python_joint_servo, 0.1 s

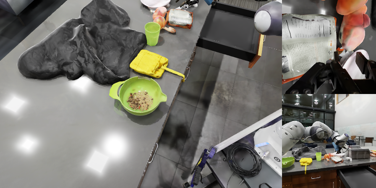R joints -7 53 -6 -60 51 124 4, 856 -43 121, 41 50 -77, 49 59 64, 33. Camera 55 621 763, 46 -23 -86, -46 -89 -1
arm.servo_j([-0.121, 0.932, -0.113, -1.042, 0.884, 2.166, 0.065])
arm.gripper.move(0.033)

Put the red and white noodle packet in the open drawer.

arm.servo_j([-0.119, 0.934, -0.111, -1.038, 0.884, 2.168, 0.063])
arm.gripper.move(0.036)
